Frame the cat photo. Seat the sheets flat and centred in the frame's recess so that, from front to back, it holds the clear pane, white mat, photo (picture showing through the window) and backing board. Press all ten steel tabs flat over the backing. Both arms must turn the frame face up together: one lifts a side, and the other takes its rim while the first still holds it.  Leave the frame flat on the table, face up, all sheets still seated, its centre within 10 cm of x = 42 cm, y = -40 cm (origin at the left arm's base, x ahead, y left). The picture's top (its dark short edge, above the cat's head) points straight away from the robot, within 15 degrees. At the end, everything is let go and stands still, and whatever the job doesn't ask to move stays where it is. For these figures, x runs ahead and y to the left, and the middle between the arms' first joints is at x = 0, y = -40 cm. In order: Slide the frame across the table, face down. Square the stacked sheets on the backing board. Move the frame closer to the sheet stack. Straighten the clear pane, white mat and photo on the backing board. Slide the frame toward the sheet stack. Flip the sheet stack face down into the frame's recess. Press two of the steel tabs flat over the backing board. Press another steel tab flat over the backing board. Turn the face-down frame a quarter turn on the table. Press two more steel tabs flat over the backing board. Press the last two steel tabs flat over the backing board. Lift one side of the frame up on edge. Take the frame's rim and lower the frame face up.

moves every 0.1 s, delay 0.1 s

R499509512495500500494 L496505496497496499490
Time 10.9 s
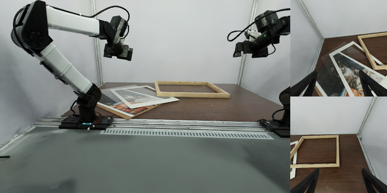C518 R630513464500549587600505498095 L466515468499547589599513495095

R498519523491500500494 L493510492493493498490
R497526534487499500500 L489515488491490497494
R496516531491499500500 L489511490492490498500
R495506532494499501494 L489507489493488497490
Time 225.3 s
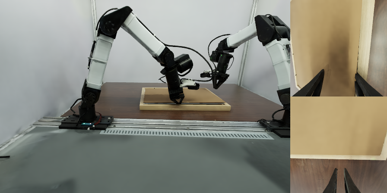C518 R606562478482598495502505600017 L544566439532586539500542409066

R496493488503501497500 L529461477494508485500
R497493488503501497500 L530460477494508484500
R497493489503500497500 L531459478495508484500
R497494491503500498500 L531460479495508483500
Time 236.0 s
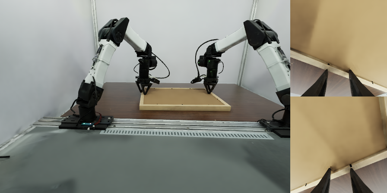C518 R600569480502600500554499584043 L498569477496600500546502411049

R501511495498481500500 L503510496498516500500
R500511495497479501500 L503510496498518500500
R499511494497478501500 L503511495498520500500
R498511494497477501500 L502511495498521501500
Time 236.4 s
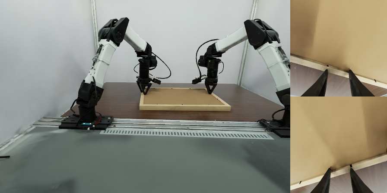C518 R600570480502600501541498591044 L498569477497600501534502406049

R498511494497475501500 L501511494498522501500
R497511493496471501500 L502511494498524501500
R497511493496468500500 L502511494498526502500
R497512493496468500500 L502511493498527502500
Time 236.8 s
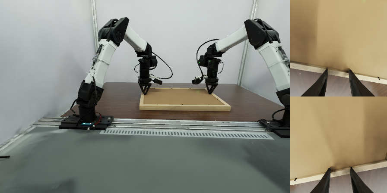C518 R599569480500600501523499597044 L500569477499600501517501402049

R497512493496468499500 L502511493498528502500
R498512493495473499500 L501512493497524503500
R499513493494478499500 L500512493496520503500
R499513494493483499500 L500512494495515504500
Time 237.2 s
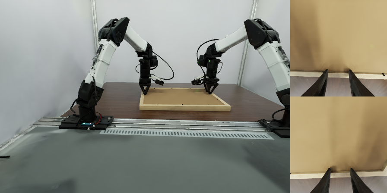C518 R598570480498600501499499600044 L501569476501600502496502400049

R500513494492486498500 L500512495494512504500
R500512494493488497500 L499512495494510505500
R500511494494490497500 L499512495495508504500
R500500497499499498500 L501502498500500503500
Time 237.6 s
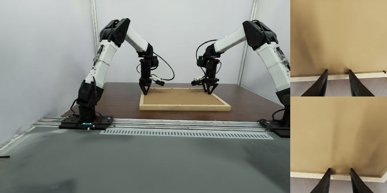C518 R597570480498600499489501599044 L502569476501600499487499401049

R498490500503508500500 L503491501504492501500
R499485500503511500500 L502486501504490501500
R499481500503512500500 L501482501504489501500
R501478488503515500500 L497479487503485501500
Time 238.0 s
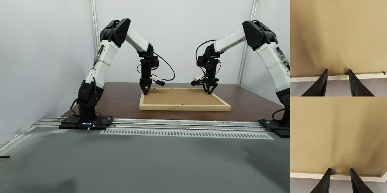C518 R597570480499600499495501600044 L502569476499600500492499400049

R504475476503518500500 L494476474504480501500
R505476464503521500500 L494477461504476500500
R504477461503523500500 L496479455505474499500
R499480474505519501500 L500485469505477499500
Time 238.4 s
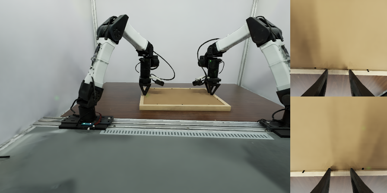C518 R599568470501600497512503599044 L499566465497600498508498400049

R497485476505520502500 L501490471505476499500
R497488475505521502500 L502493471505474499500
R498489478505519502500 L500493473505478499500
R497486476506520502500 L501490472505477498500
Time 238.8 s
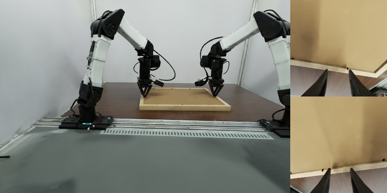C518 R600568459502600496529503596044 L498567453495600497527499404049

R496485479507519502500 L502489476506477497500
R498487478506519502500 L501492477505477498500
R497488481505517502500 L502495485505483498500
R497490486505516502500 L504498495505488498500
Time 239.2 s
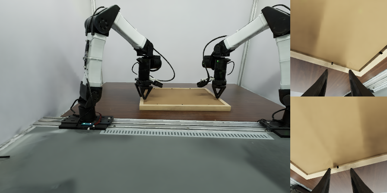C518 R600567451502600497544502590044 L498566444495600498542500409049

R498491489505514502500 L504500501505492498500
R498491490505512502500 L504499503504495498500
R497490493505510502500 L505498503504496498500
R497489496505508502500 L504498503504497498500
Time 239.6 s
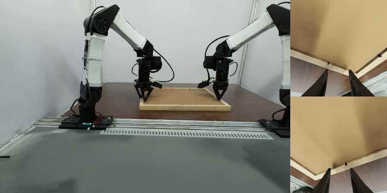C518 R600567447502600498554501584044 L498567444496600498547501412049

R497493499504505502500 L503498502504498498500
R498496501504503501500 L503497502504498498500
R498499502504502501500 L503496502504498498500
R498498503504501501500 L504494503504498498500
